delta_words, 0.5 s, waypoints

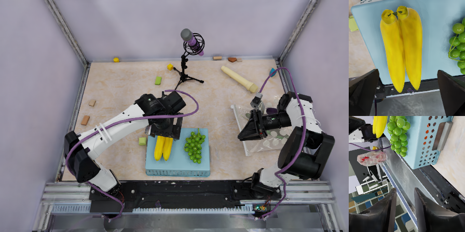R 244 782 338, -88 48 3, 48 88 5, 25. L -63 783 345, 7 97 25, 98 -3 -18, 84. Camera 964, -3 87 48, 100 3 0

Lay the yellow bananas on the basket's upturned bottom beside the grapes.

R up 2 near 2 tipnear 1 close 1 L left 58 up 52 away 1 tipaway 3 ccw 2 tipleft 2 close 1
